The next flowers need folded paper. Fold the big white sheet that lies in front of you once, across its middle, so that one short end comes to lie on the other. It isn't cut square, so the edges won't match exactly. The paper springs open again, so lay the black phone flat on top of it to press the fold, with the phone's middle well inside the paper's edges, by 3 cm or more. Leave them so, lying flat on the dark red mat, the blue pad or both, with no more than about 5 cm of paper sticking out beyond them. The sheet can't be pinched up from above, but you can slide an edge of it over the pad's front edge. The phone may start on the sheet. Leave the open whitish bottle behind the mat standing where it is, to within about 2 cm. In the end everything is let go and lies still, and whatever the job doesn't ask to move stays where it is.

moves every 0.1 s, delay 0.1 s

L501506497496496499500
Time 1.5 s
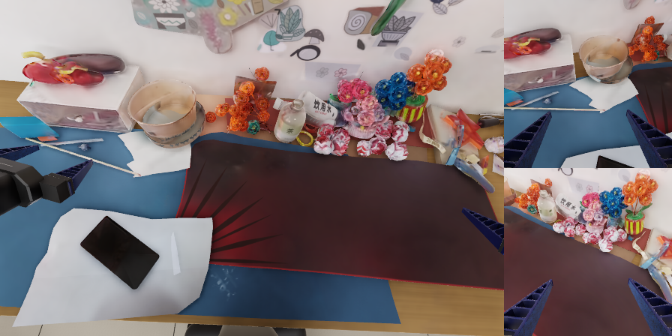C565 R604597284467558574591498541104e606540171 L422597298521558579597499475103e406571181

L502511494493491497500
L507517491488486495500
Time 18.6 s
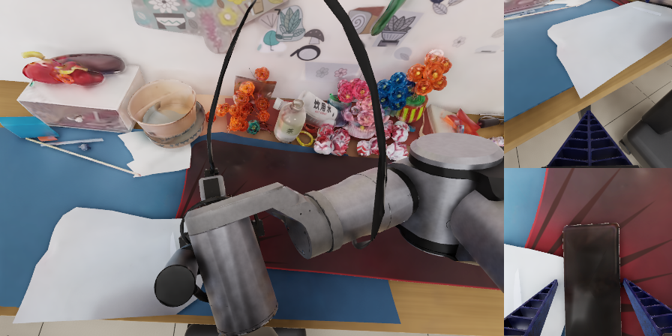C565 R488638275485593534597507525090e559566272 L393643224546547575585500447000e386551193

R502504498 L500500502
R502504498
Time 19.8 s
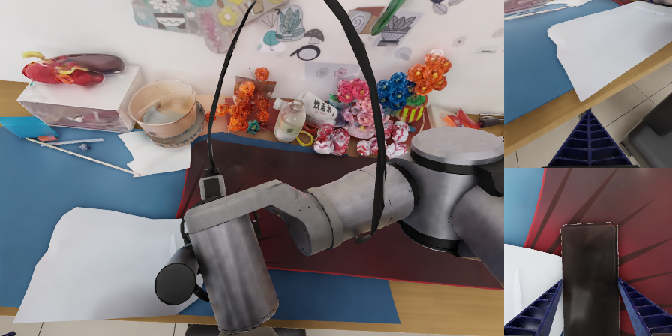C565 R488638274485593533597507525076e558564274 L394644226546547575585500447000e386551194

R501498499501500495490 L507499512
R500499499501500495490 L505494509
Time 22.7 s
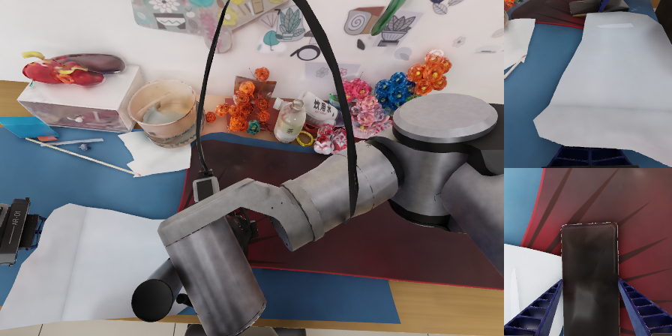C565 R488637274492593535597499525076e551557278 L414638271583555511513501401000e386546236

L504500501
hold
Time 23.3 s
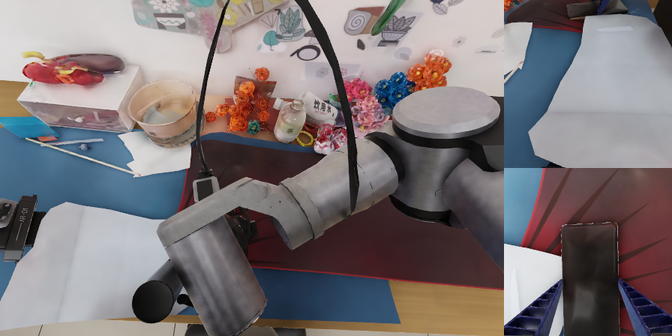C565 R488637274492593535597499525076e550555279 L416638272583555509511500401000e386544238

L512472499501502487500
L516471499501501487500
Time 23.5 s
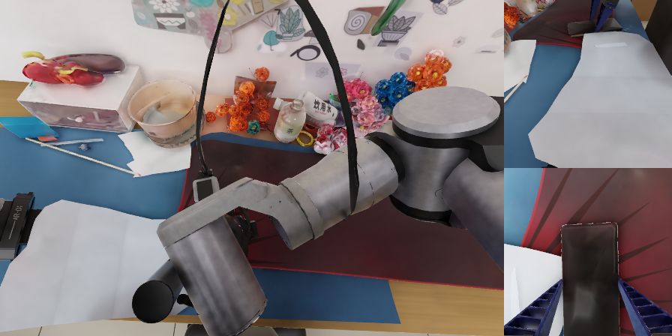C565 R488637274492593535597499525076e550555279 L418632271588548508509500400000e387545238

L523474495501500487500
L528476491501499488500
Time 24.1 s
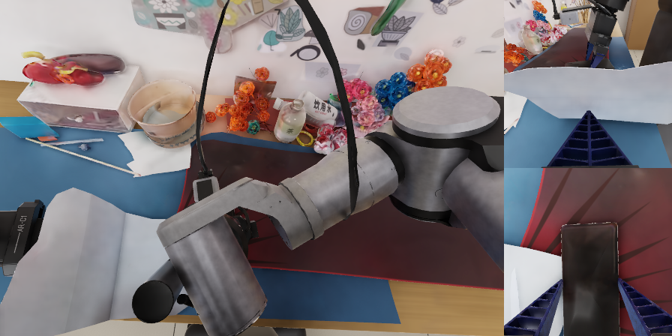C565 R488637274492593535597499525076e550555279 L434620265595529513513501401000e383538232

L530504476498496505500
L528507477498496505500
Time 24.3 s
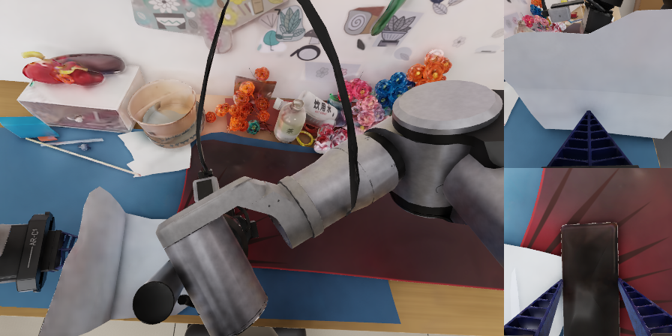C565 R488637274492593535597499525076e550554279 L441621260593533516516502401000e381533229

R502496500 L520508485499497503500
R503491499 L513507490499498501500
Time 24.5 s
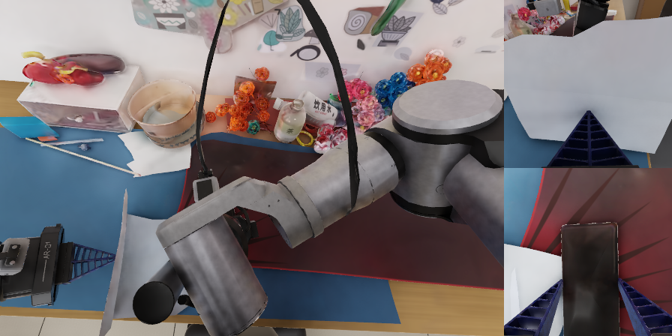C565 R488637274492593535597499525076e550554279 L445622257591536518518502402000e380531227

R510488499500499500490 L509509495499499502500
R516487500500497501490 L510510495499499502500
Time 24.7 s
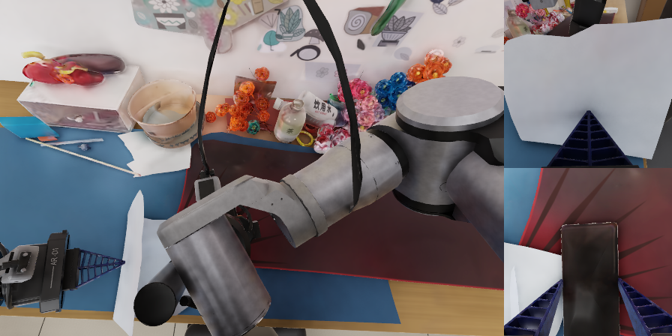C565 R490636274492594534597499526076e551553280 L448624255590538519520501402000e380531226

R524489499500494501490 L509512496
R527491497500491501490 L508515496499499501500
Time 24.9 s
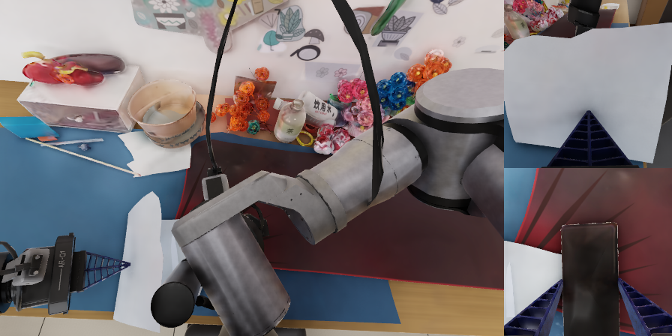C565 R493634274491594534596499527076e554552281 L449626255590540519521501402000e380532226

R518494493500487500490 L503517498
R507496490500484500490 L501516498500499501500e501513496
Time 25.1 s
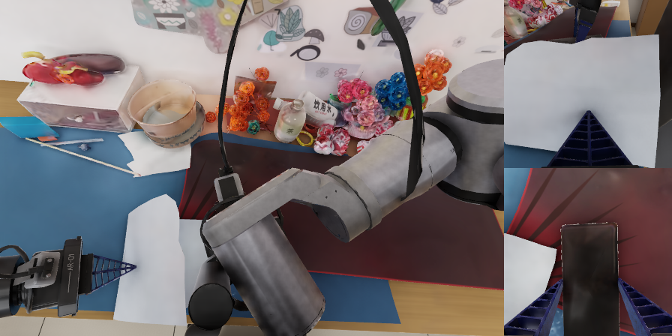C565 R499632273488593533594499535076e562549282 L451630254589540520521500402000e380535227

R501497493500490501490 L497515499500499502500e501511495
R501498498 L494514499
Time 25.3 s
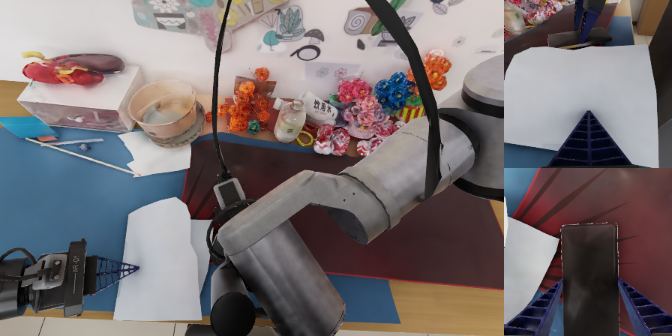C565 R500631271484593532590500545076e564547282 L451633253589541520522501402000e381537226

L496508500
L499503500
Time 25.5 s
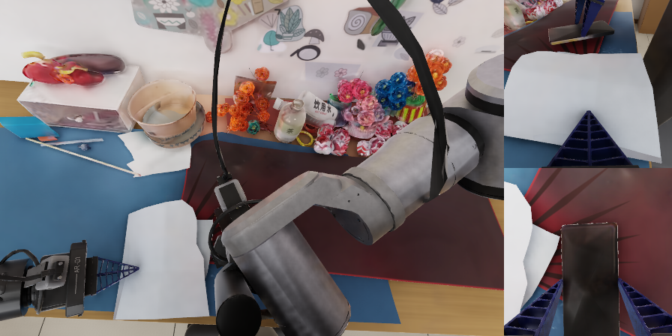C565 R500631271484593532589500546076e564547282 L450635253588542521522501403000e381539226

hold
hold
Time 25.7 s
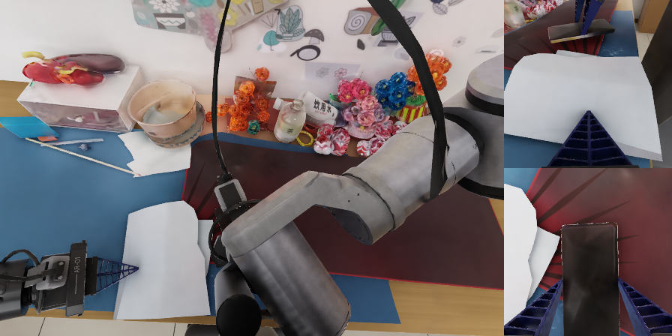C565 R500631271484593532589500546076e564547282 L449636253588542521522501403000e381539226

hold
hold
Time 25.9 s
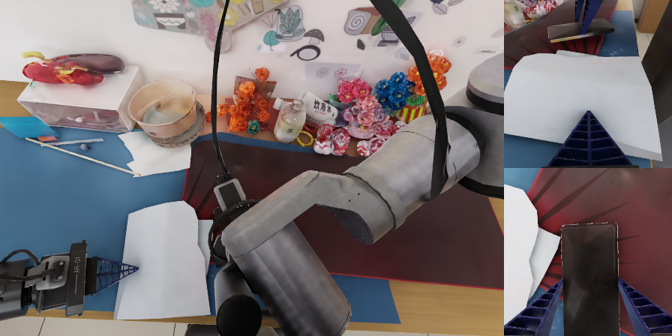C565 R500631271484593532589500546076e564546283 L449636253588542521522501403000e381539226

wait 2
R494498499500494500490
R487496498500489500490
R476494496500481500490
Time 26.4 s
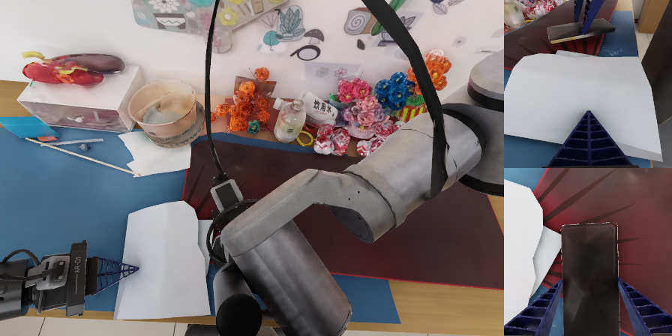C565 R499630271482593530586500551076e563545283 L450636253588542521522501403000e381539226

R468492495500475500490
R459493495500474501490
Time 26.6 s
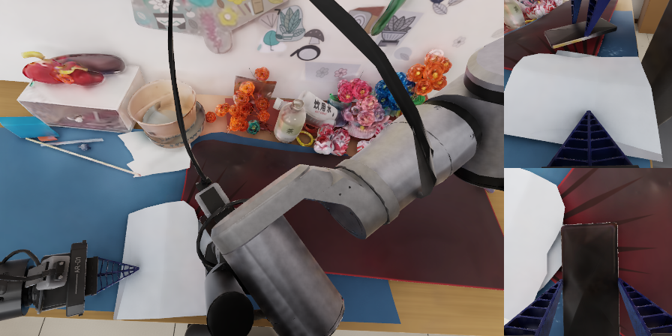C565 R494629269477594526576500565076e560543284 L450636253588542520522501403000e381539226

R453496494500474501490e474502500
R450499493501474501490e471506497
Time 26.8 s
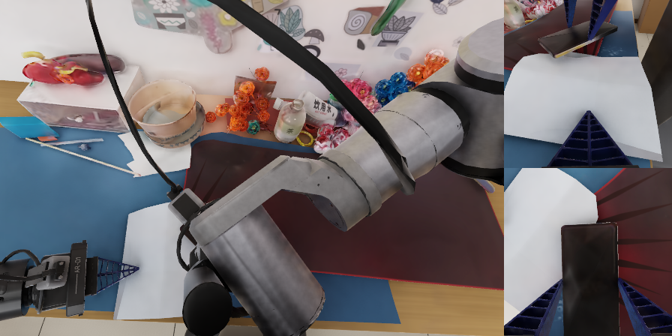C565 R485628267472594521561500579076e555542284 L450636253588542520522501403000e381539226

R449500491500475501490
R460505494500483501490
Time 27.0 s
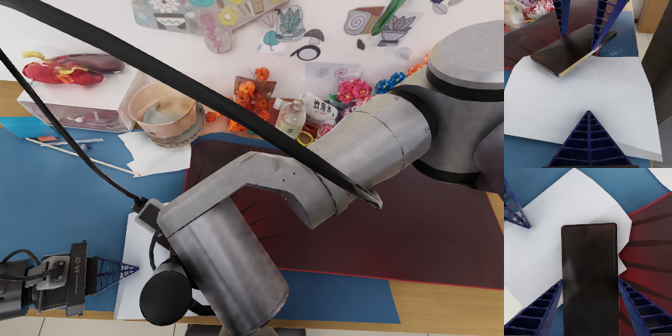C565 R475629264468594515544501590076e549543284 L450636253588542520522501403000e381539226

R471510499500492501490
R487514499500497500490
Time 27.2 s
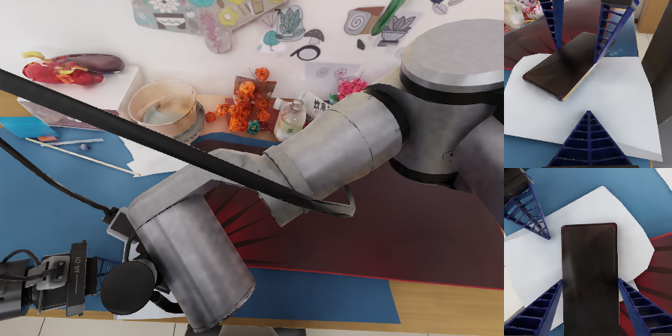C565 R468629263466593512535501594076e544542283 L450636253588542520522501403000e381539226

R497514500e499514495
R501513500e502514496
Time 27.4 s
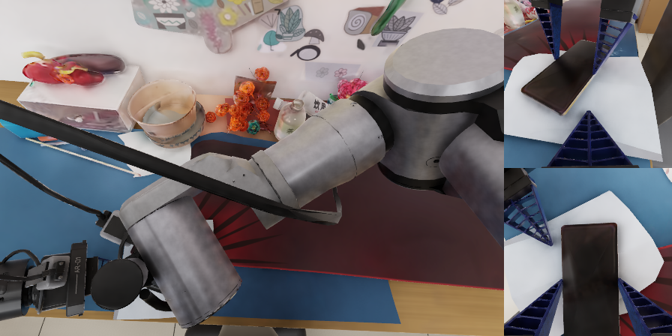C565 R465632263466593511532501595076e542544282 L450636253588542520522501403000e381539226

R500510499
R500505500
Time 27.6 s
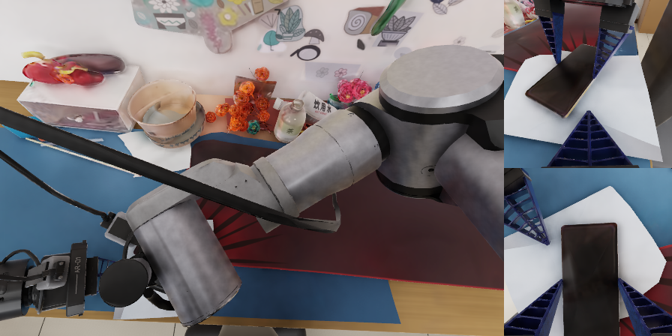C565 R465634263466593511533501595076e542547281 L450636253588542520522501403000e381539226

R500502499
hold
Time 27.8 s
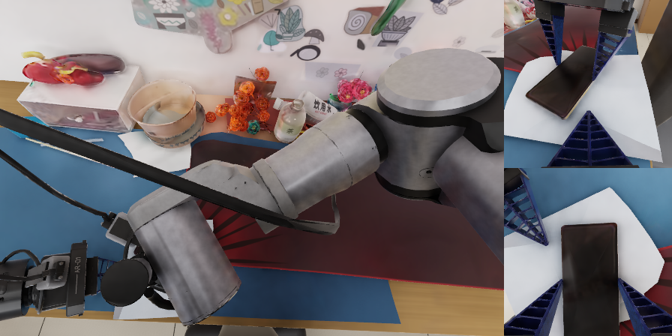C565 R465635263466593511533501595076e542547281 L450636253588542520522501403000e381539226

hold
hold
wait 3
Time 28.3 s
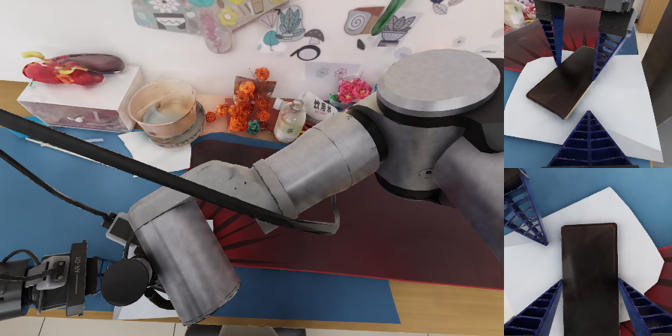C565 R465635263466593511533501594076e542547281 L450636253588542520522501403000e381539226

hold
hold
R500501500500499500518
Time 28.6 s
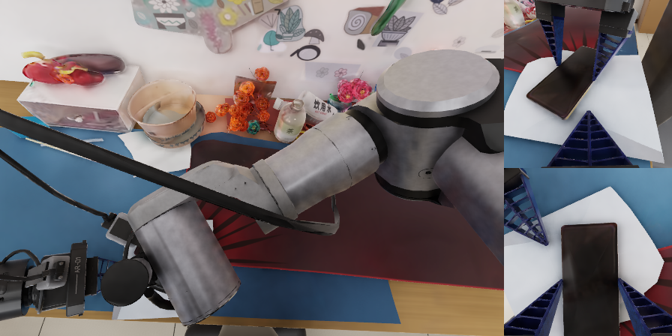C565 R465635263466593511533501595076e542547281 L450636253588542520522501403000e381539226

R500501500500500500518
R501500500500500500515
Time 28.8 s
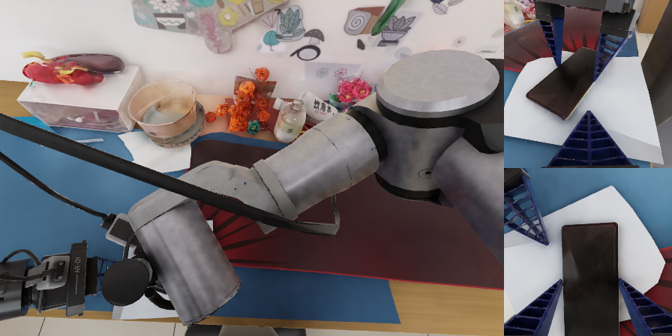C565 R465635263466593511532501595077e542547281 L450636253588542520522501403000e381539226

hold
hold
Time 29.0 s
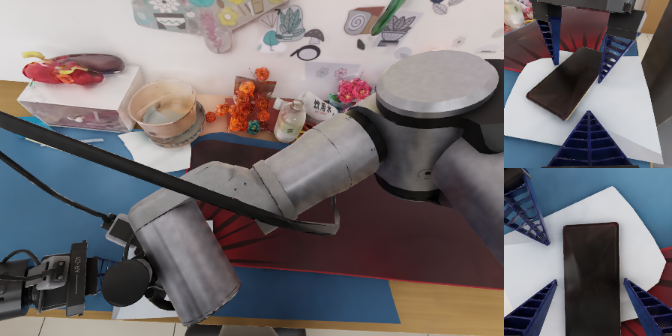C565 R464635263466593511532501595092e542548281 L450636253588542520522501403000e381539226

hold
hold
R502493501 L496496500
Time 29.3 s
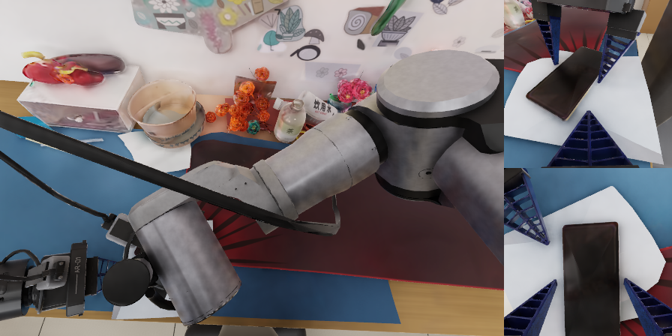C565 R465635263466593511532501595092e542548281 L450636253588542520522501403000e381539226

R503486501500501500500 L491493500
R504477501 L486489499
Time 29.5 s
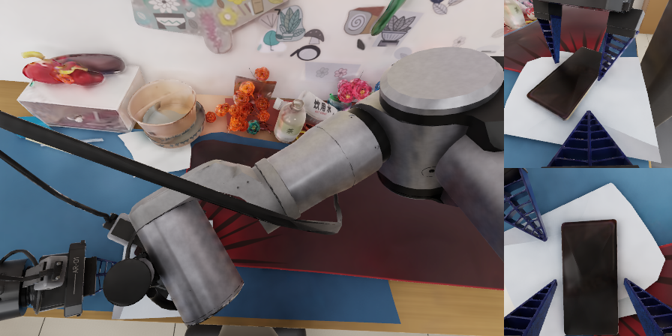C565 R466634263466594511532501595092e543546281 L449635253589542520522501403000e381538226

R507473502 L483486497
R523475509 L479484496
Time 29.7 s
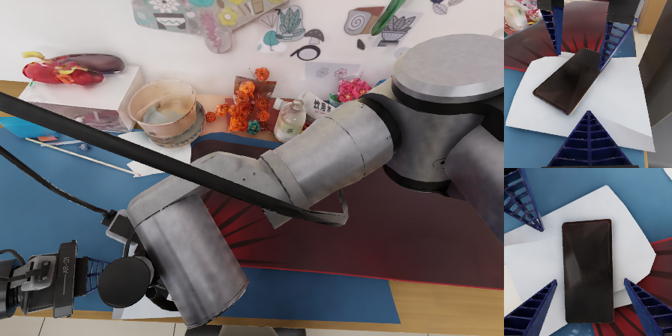C565 R467631263466594511533501594092e544545282 L446633253589542520522501403000e380537225

R537479515 L476484496
R543483516e552493502 L470484496
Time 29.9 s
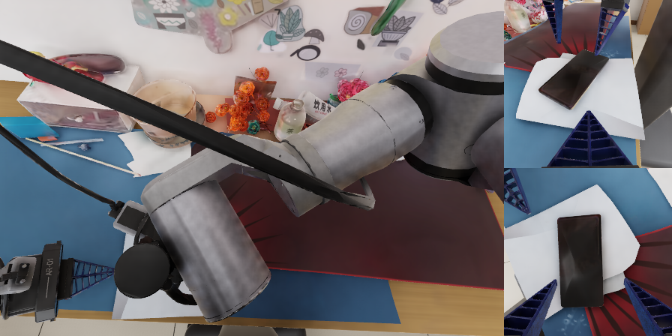C565 R471626265466593511533501594092e549541284 L442630252589542520522501402000e380533224

R542484515e554495497 L466483496
R544486514 L465482496
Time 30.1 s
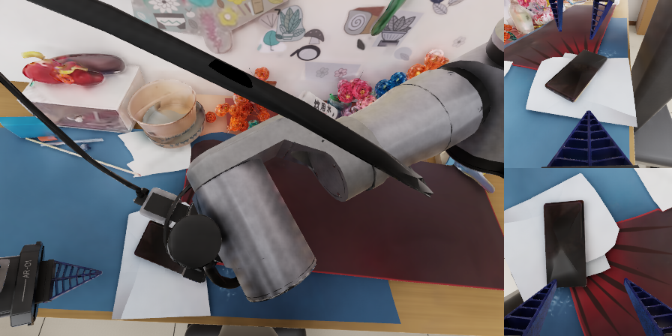C565 R483622270466594511533500595092e563538285 L435625251589541520522501402000e379529223

R543485515 L465482496
R543485516 L464483496
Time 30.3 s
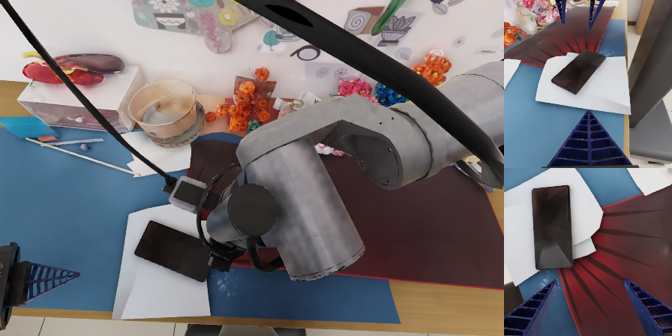C565 R491620273467594511533500594092e571537284 L430622250589541520522501402000e379527222

R543486517 L464483495
R524491509e530495486 L478491496
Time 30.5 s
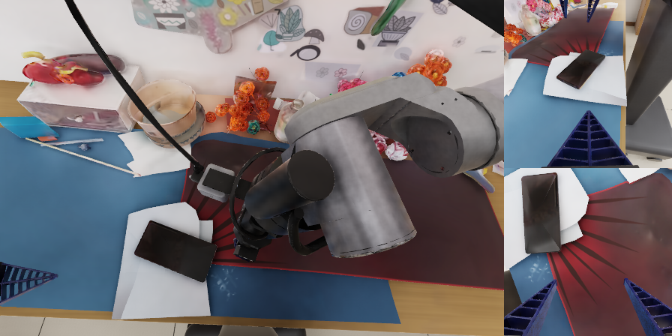C565 R503616278466594511532501595092e584531281 L421617249589541520522501402000e379525221

R505496502e509505495 L493499499
R497499499
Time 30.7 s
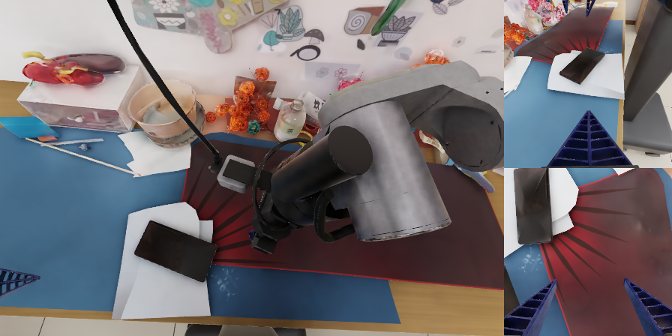C565 R507615279466594511533501594092e590530278 L417616248588542521522501403000e379524220

R498499500
R498499500
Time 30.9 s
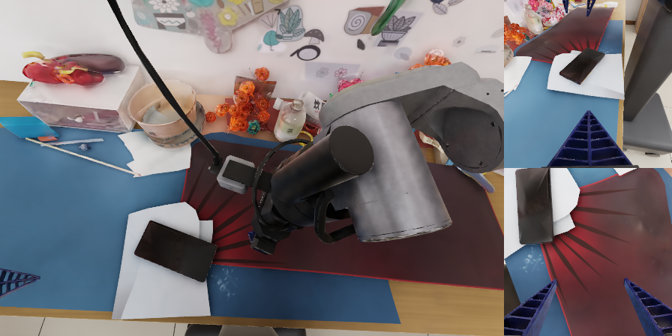C565 R507615279466593511533501594092e590531278 L417616248588542521522501403000e379524220

R498499500
hold
hold
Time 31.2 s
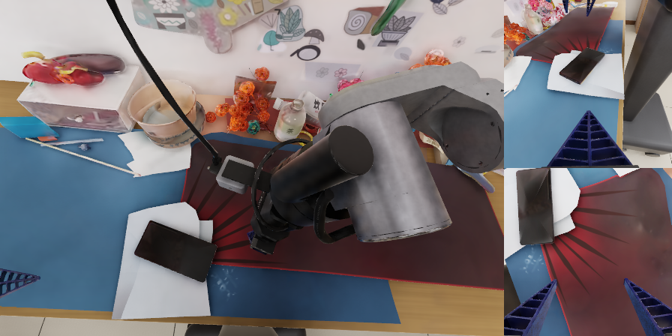C565 R507615279466593511533501594092e590531278 L417616248588542521522501403000e379524220

hold
hold
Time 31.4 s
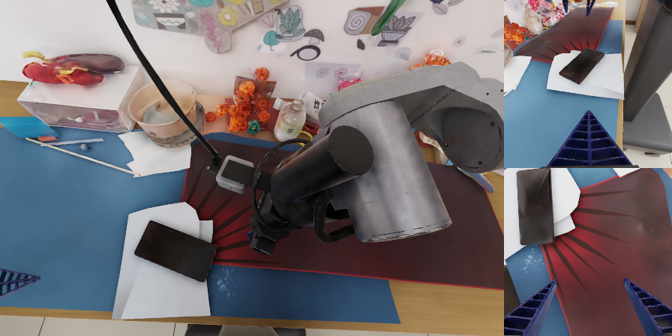C565 R506615279466593511533501594092e590531278 L417616248588542521522501403000e379524220

hold
hold
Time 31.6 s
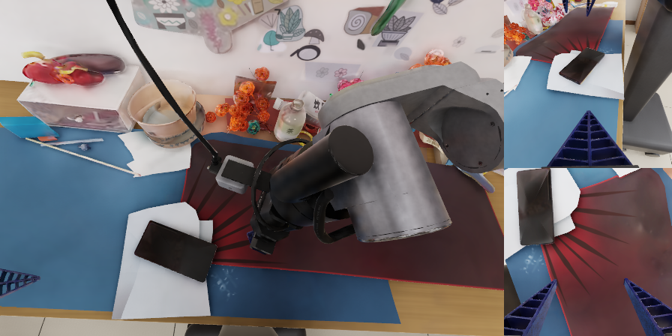C565 R506615279466593511533501594092e590531278 L417616248588542521522501403000e379524220

hold
hold
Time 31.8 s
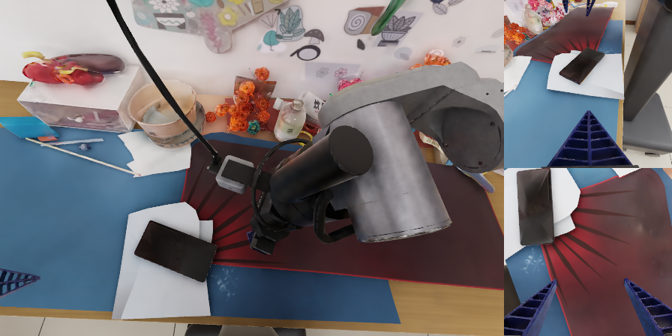C565 R506615279466593511533501594092e590531278 L417616248588542521522501403000e379524220

hold
hold
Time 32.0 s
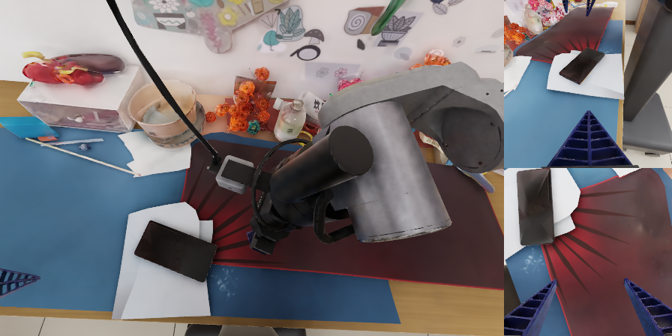C565 R506615279466593511533501594092e590531278 L417616248588542521522501403000e379524220

hold
hold
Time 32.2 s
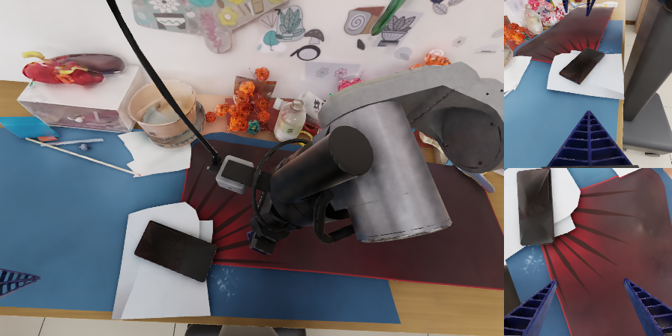C565 R506615279466593511533501594092e590531278 L417616248588542521522501403000e379524220

done
